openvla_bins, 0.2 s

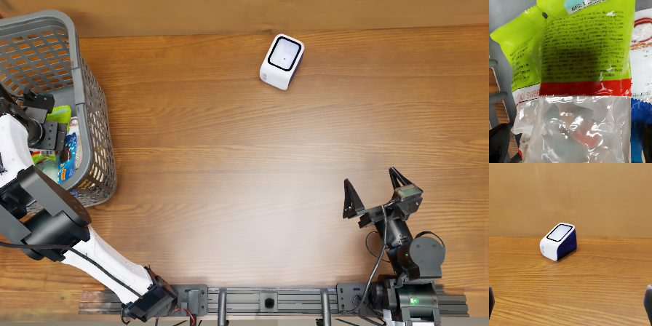R 264 33 739, -27 -90 35, 96 -24 15, 102. L -502 -62 888, -22 6 97, 97 9 22, 87. Camera 904, -3 -33 -95

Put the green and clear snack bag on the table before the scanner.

128 128 128 128 128 128 254 127 129 134 128 127 128 215
